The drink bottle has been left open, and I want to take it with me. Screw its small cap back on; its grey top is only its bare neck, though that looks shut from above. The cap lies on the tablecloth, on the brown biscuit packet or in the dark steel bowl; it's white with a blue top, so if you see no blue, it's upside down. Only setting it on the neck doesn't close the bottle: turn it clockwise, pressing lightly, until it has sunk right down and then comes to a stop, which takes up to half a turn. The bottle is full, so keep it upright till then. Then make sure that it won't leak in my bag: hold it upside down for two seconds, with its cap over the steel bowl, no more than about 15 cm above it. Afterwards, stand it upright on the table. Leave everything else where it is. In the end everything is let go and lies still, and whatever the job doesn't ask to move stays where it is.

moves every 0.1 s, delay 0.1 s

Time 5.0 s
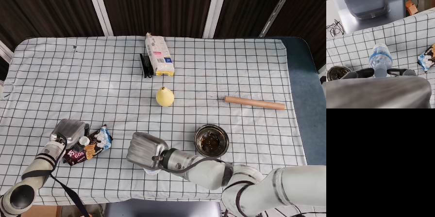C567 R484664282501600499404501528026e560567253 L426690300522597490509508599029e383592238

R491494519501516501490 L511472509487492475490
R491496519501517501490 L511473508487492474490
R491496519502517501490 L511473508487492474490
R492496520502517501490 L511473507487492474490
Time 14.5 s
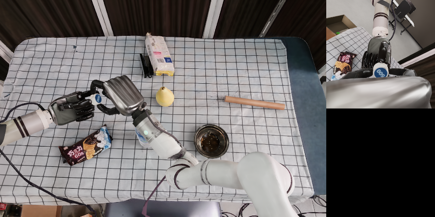C567 R448642315409542498469436571029e546608258 L446643316591458501529564571038e381603233

R516501498506493492490 L485509498500500500517
R521505498509488486490 L487515497503500503517
R522509497511485482490 L493520495506500505512
R524510498513483479490 L504525493509499508512
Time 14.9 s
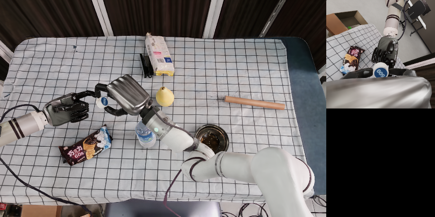C567 R455644312419557489447437557029e551600260 L441648315592462499527561575062e381607232

R523510497513482479490 L511529493512497511509
R522509497514482479490 L517531493514497512511
R521509496515482478490 L516532494515496513509
R520508496515481478490 L517531493514497513512
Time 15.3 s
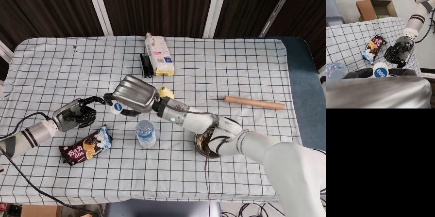C567 R464649310444581483419449529029e552591260 L448661312598481495514547587073e381616225

R519507495514481479490 L517531493514497513509
R520508495514481480490 L518531493515497513511
R519509494514481480490 L519531492514496512509
R518510494513481480490 L518530492514496512511
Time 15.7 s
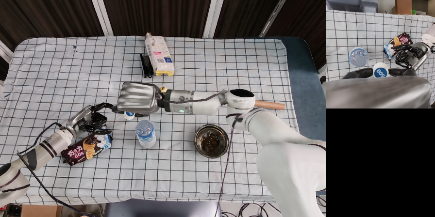C567 R473653308474596488404474497029e548585260 L455674309600503496503527596085e386630216

R517509493512481480490 L518530492515497512508
R513513495510485485490 L518529493514497512510
R509516495507489489490 L518528492513497511508
R505516496503495494490 L514519494510498507507
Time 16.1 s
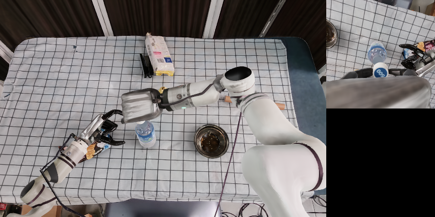C567 R478657306496600498403495476029e543583260 L461685306598521502497508600094e397643207

R501512498501498498490 L509512496506499504505
R500507500 L504505498503500502500
R501504500 L502502499
R501502500
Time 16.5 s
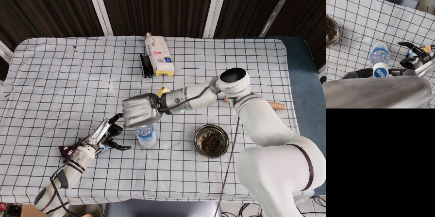C567 R479660305499600500404499473029e542585260 L465689305596526504495500600097e406648203

R501502500
R501502500
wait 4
L504501500
L507503500
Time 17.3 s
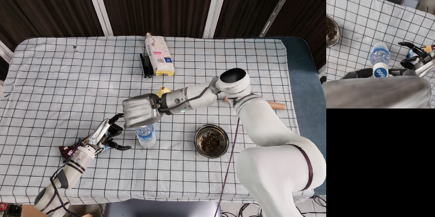C567 R479661305499600500404499473029e542585260 L465689305596526504495500600097e406648204

L514505500
L517506500
L513503500
L510503501
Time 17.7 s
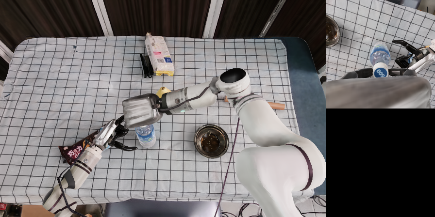C567 R479661305499600500404499473029e542585260 L471691305596527504496499600097e409649205

L510503501
L511502500
L506501500
L505500500499499499496
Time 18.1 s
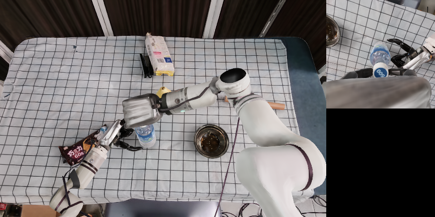C567 R479661305499600500404499473029e542585260 L474692305596527504496499600097e409649207

L506501500
L508500500
L506500500
L505500500
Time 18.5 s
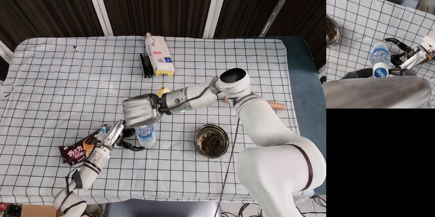C567 R479661305499600500404499473029e542585260 L476693305596527505495499600097e410648208

L505500500
L504500500499500499460
L502500500499500499460
L501501499500501500460
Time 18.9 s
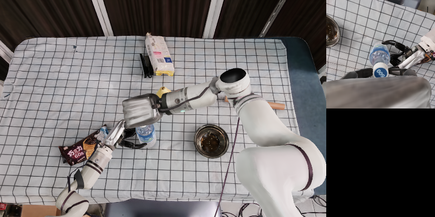C567 R479661305499600500404499473029e542585260 L478693305596526505495500600068e410648208

L500501499500501500460
L500501499500500500460
L500501500500500500460
hold
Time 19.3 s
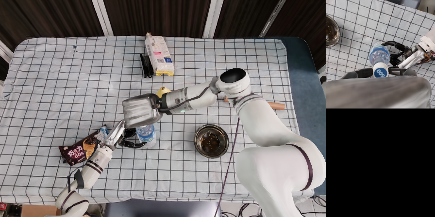C567 R479661305499600500404499473029e542585260 L478693305596526505495499600063e410648209

hold
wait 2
R502502500
R503505500
R503505500
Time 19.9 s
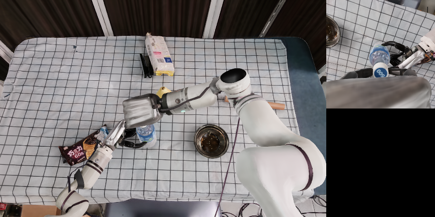C567 R479662305499600500404499473029e542586260 L478693305596526505495499600062e410648209

R501505500
R500506500
R500505500
R500505500
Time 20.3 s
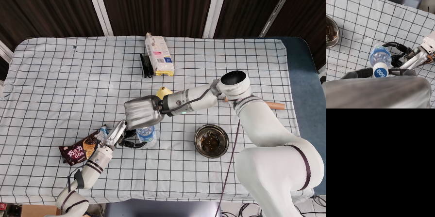C567 R480664305499600499404499473029e542588260 L478693305596526505495499600062e410648209

R500506501
R499505501
R500506500
R500507499
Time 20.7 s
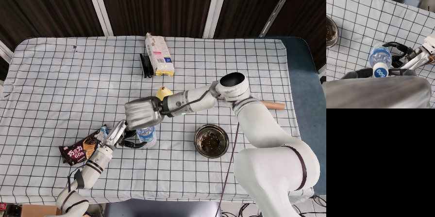C567 R480666306499600500404499473029e542589260 L478693305596526505495499600062e410648209

R500505499
R500506500
R500508500
R501508499
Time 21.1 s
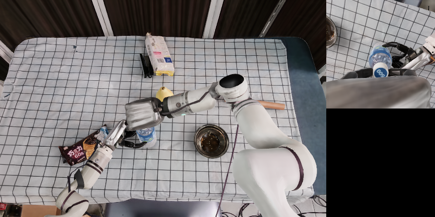C567 R479667306498600500404498473029e542591260 L478693305596526505495499600062e410648209

R500500500500500500490
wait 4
R500501500500507500490
R500501500500514500490
R501500499499520499490
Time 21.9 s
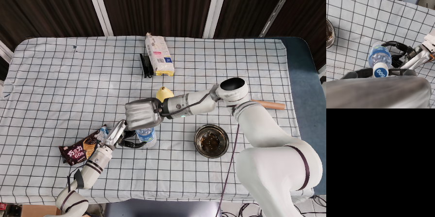C567 R479667306497600501402497481029e544585260 L478693305596526505495499600062e410648209

R501499499499523499490
R501498499498524500490
R501498499498523500490
R501498499497524500490
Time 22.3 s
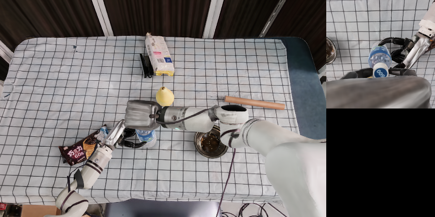C567 R479667306499600503401499512029e548574258 L478693305596526505495499600062e410648209

R501499499497525501490
R500501499496525502490
R499503499497526502490
R499503499499526501490
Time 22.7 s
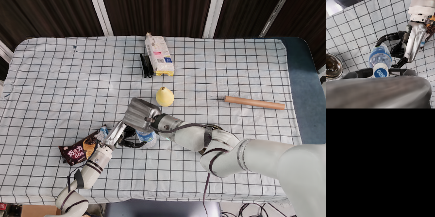C567 R480668306499600500410499544029e543570255 L478693305596526505495499600062e410648209

R498503499499525501490
R497503499500523500490
R497503499500522500490
R497503498500522500490
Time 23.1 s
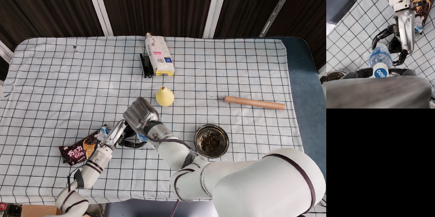C567 R480668306498600500430498572029e524567250 L478693305596526505495500600062e410648209

R498502498500522500490
R498501497499522500490
R498500497499522500490
R498500498499522500490
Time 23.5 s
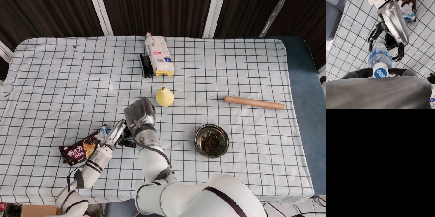C567 R480668306499600501456499590029e510568242 L478693305596526505495500600062e410648209

R497501498499523500490
R497501498500523501490
R497502498500523502490
R497502499500523502490
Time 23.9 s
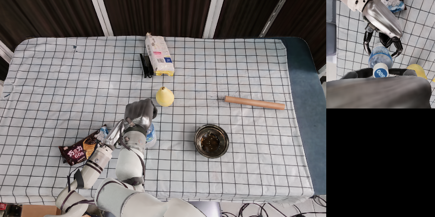C567 R480668305500600501487499599029e501574237 L478693305596526505495499600062e410648209

R497503499500524502490
R497503499500514502490
R497504499499505502490
R497504499
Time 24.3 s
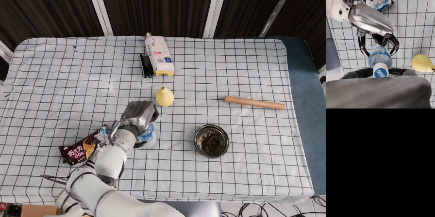C567 R480668305500600501507499600029e498582236 L478693305596526505495500600062e410648209

R497503498
R500500500500500500490
hold
R500500499
R500499498
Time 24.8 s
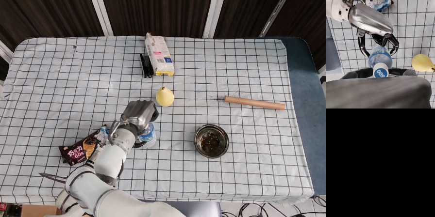C567 R480668306500600501507499600029e498582236 L477693305597526505495500600062e410648209

hold
hold
hold
hold
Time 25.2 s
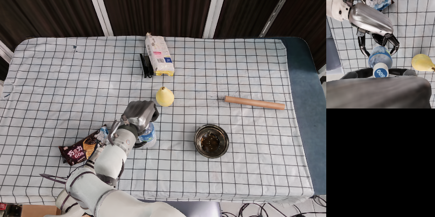C567 R480668305500600501507499600029e498582236 L478693305596526505495499600062e410648209

hold
R499500499500500500535
R499500500500500500535
R499500500500500500524
R501500500500500500506
hold
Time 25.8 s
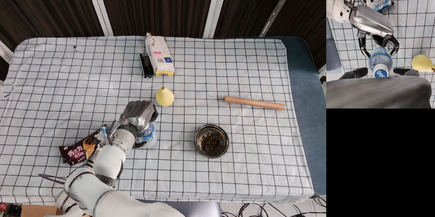C567 R479668305500600501507499600053e498582236 L478693305596526505495499600062e410648209

hold
hold
R500500501500487500500
R500500501500475500500
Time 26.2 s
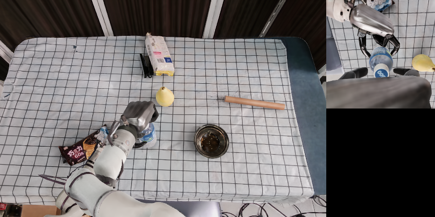C567 R479668305499600501504499600053e499580236 L478693305596526505495499600062e410648209

R503499499499469498500
R502498500500468498500
R503499499500469498500
R504500499499469498500
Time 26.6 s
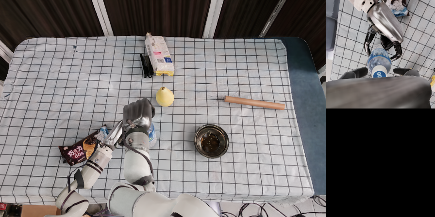C567 R478668305499600502457498590053e509569241 L478693305596526505495499600062e410648209

R506501500499469499500
R507501501500470499500
R507501501500471499500
R506501502499471500500
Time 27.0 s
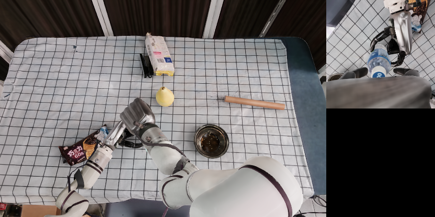C567 R478668304500600501421499562053e528568251 L478693305596526505495499600062e410648209

R507500503500471500500
R507500504501473500500
R510502505501484499500
R508500506502485499500
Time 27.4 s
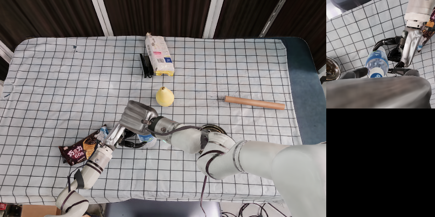C567 R478668305498600500405498530053e548572257 L478693305596526505495499600062e410648209

R506502503501486498500
R507502505503478497500
R504503502501484498500
R500501500503492498500
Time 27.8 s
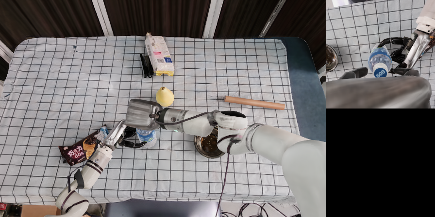C567 R481668306500600500400500509053e552576258 L478693305596526505495499600062e410648209

R497500497
hold
hold
hold
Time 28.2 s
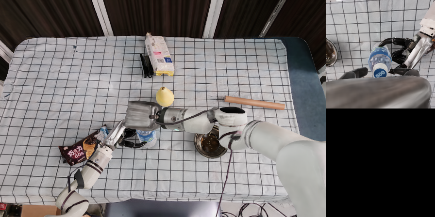C567 R480668306499600500400499508053e551576258 L478693305596526505495499600062e410648209

hold
R500499500499500500495
R500498500500500500495
R500498501501499500460
R499499499499500500460
R500500500500500500476
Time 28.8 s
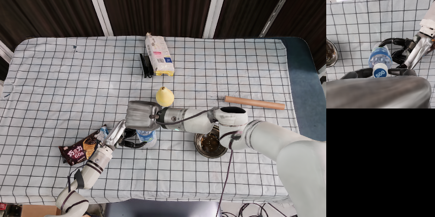C567 R480668305499600500400499508029e551576258 L478693305596526504496499600062e410648209

R499500500500500500476
R499500500500500500476
R500500500
hold
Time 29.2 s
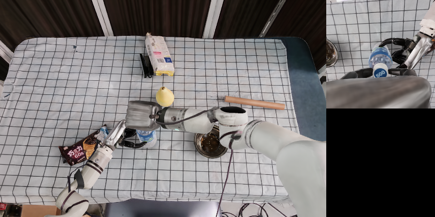C567 R480668305500600500400500508029e552576258 L478693305596526505495499600062e410648209

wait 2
R500500500500507500490
R500500500500514500490
R501500500498519501490
R500500500500500500490
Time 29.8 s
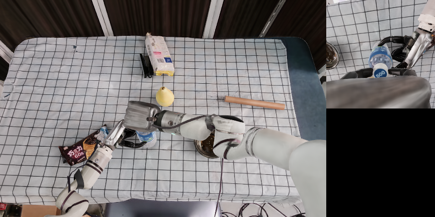C567 R479668306501600504402500520029e555576258 L478693305597525505495500600062e410648209

R500500500500500500490
R499500501505498498490
R501500499
hold
